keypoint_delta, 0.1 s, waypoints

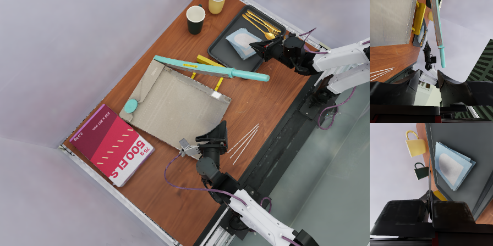R 308 858 556, -52 39 76, 18 92 -35, 2. L 134 760 157, 9 25 96, -26 -93 26, 49. Camera 954, 0 97 22, 100 0 0

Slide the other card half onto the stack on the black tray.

R502508509513502506511494510 L501500500497497501500505498
